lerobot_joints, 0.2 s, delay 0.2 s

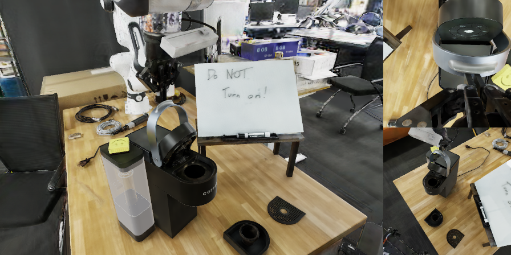R joints -119 -27 113 -98 26 118 -14, 669 48 445, 18 -3 -98, -3 100 -4, 7. Camera 217 403 669, 61 -63 -48, -73 -68 -4
{"j1.pos": -118.7, "j2.pos": -26.7, "j3.pos": 113.2, "j4.pos": -98.2, "j5.pos": 26.5, "j6.pos": 117.8, "j7.pos": -14.5, "grip.pos": 8}

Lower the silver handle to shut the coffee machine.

{"j1.pos": -94.0, "j2.pos": -14.3, "j3.pos": 94.6, "j4.pos": -116.0, "j5.pos": 17.6, "j6.pos": 123.9, "j7.pos": -9.6, "grip.pos": 7}
